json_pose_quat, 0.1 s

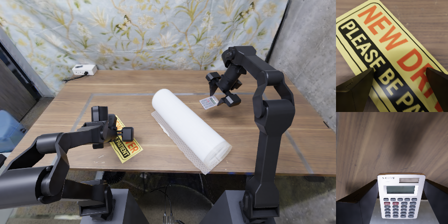R 435 -187 119, 10 23 -97, -88 -44 -19, 52. L 302 274 16, 58 0 -81, 1 -100 1, 67. Camera -121 20 623, 68 2 -73, 2 -100 -1
{"right": {"position": [0.435, -0.187, 0.119], "rotation": [0.124, -0.847, 0.516, 0.018], "gripper": 0.052}, "left": {"position": [0.302, 0.274, 0.016], "rotation": [0.003, 0.952, 0.008, 0.307], "gripper": 0.067}}

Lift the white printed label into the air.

{"right": {"position": [0.426, -0.182, 0.130], "rotation": [0.137, -0.846, 0.515, 0.012], "gripper": 0.012}, "left": {"position": [0.301, 0.289, 0.015], "rotation": [0.000, 0.953, 0.008, 0.304], "gripper": 0.068}}
